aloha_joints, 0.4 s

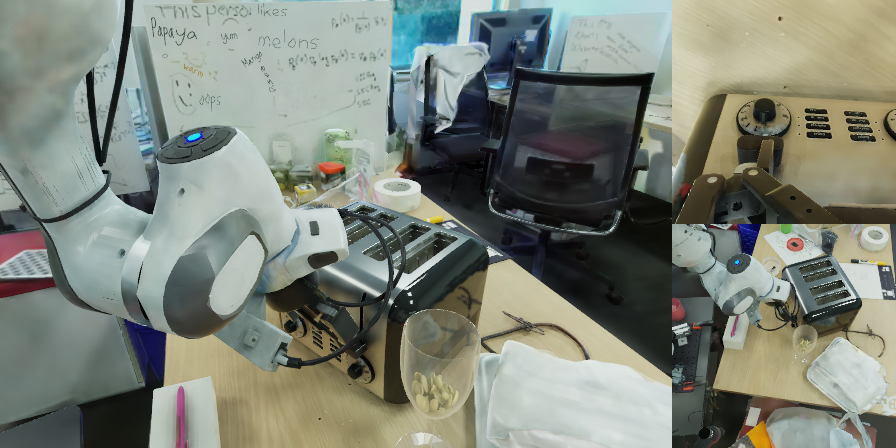R joints 2 20 6 -147 -25 192 12, 523 135 101, 40 16 -90, -33 94 2, 88. Camera 316 -277 504, 44 77 -45, 86 -51 -3
[0.026, 0.348, 0.108, -2.566, -0.437, 3.344, 0.212, 1.00]

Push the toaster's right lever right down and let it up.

[0.087, 0.392, 0.055, -2.554, -0.412, 3.378, 0.200, 1.00]
